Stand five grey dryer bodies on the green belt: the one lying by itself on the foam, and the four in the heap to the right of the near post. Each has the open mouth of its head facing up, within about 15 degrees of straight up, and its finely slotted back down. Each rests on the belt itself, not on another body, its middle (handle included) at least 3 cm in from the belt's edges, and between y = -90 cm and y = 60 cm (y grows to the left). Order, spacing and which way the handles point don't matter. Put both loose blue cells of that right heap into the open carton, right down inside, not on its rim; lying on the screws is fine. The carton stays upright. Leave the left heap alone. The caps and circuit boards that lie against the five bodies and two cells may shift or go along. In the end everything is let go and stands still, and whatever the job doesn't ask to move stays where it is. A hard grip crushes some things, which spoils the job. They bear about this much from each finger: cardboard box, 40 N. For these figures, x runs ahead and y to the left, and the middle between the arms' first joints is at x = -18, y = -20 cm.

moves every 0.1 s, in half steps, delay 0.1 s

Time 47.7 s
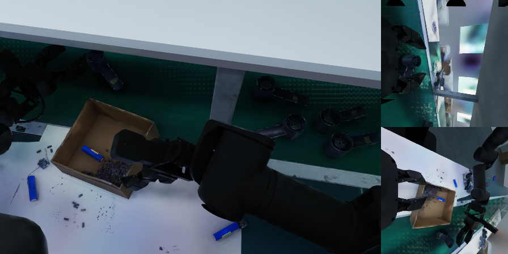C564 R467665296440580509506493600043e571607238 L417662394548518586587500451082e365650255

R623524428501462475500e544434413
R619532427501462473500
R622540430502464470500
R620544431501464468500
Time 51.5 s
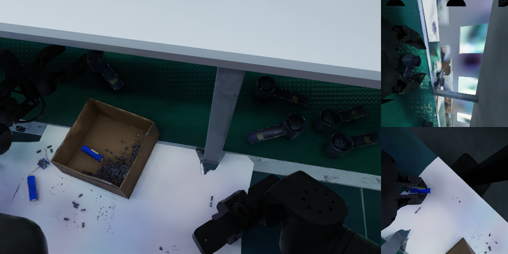C564 R515686268484598489449502586018e580591217 L417662394548518586587500451082e365650255

R401438569507506502490
R386438576507506502490
R382438581509506502490
R379440580509504502490
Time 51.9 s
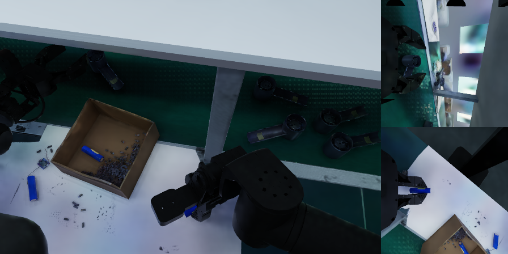C564 R495676282484598492455500589018e573602235 L417662394548518586587500451082e365650255

R381444579508504500490e413556635
R384456583507504496490e397528643
R382464583506502492490
R388472588506500486490
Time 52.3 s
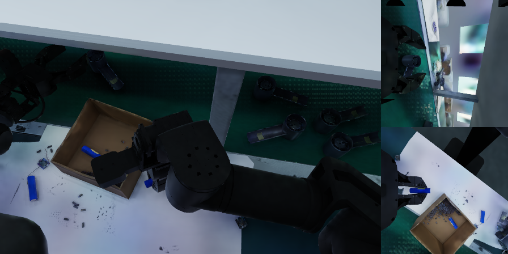C564 R472667298488599496458498591018e554610261 L417662394548518586587500451082e365650255

R390476587508498483490
R407494576506498484490e382446589
R423508565504500486490e400448566
R453528548506500490490
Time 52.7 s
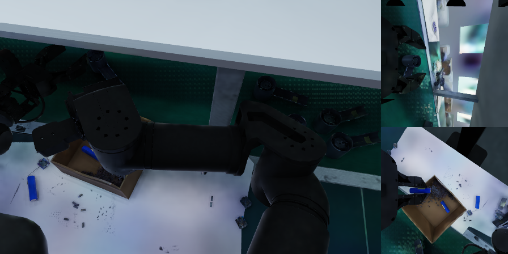C564 R453667313498600499458501591018e532605280 L417662394548518586587500451082e365650255

R469546530505500495490
R486564510
R494568500e489516497
R499560498e495510497
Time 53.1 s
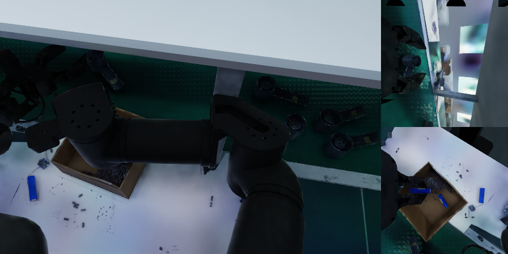C564 R449678316500600501458500591018e524606282 L417662394548518586587500451082e365650255

R500544500
R498528501
R498518499
R496506501
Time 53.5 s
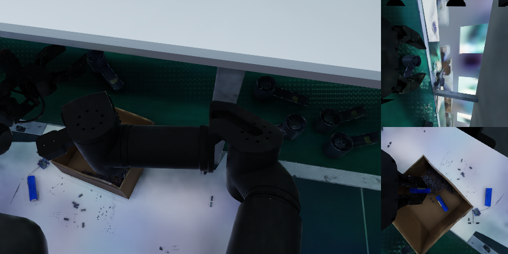C564 R449685316501600500458500591018e523608281 L417662394548518586587500451082e365650255

hold
hold
hold
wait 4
R500498500500500500523
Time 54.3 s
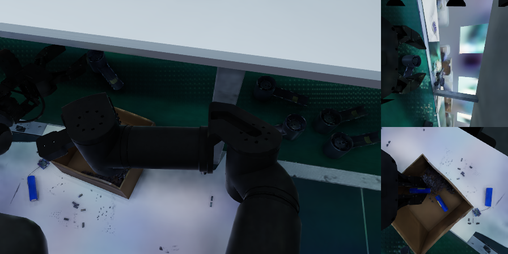C564 R449685316501600501458500591018e523608281 L417662394548518586587500451082e365650255

R500498500500500500523
R501500502500500500520
R500500500500500500509
R500486500
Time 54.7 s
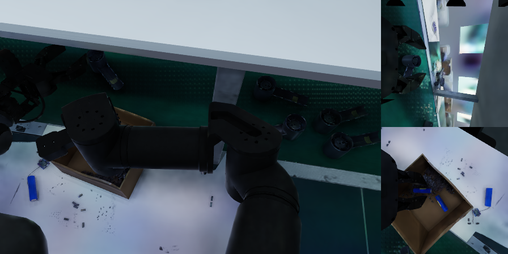C564 R449685316501600501458500591040e523608282 L417662394548518586587500451082e365650255

R501472502
R501446502
R501430502
R502408501506498500500
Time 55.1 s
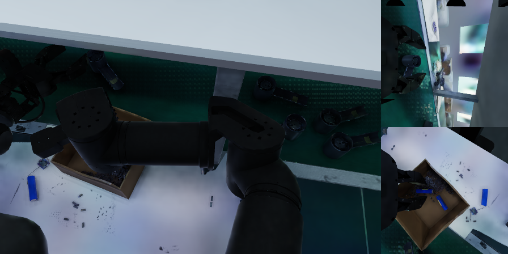C564 R449676316501600500458500591041e524603283 L417662394548518586587500451082e365650255

R504396499510498499500
R505396495516496498500e509416518
R504404493520494498500e506412515
R509424493522494496500
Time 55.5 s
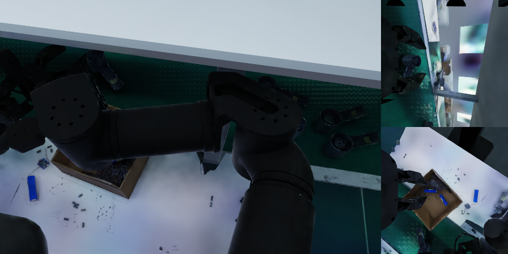C564 R449656314502600510455492589041e525591286 L417662394548518586587500451082e365650255

R509444493518496497500
R507474494510498497500
R504492499
R504502499
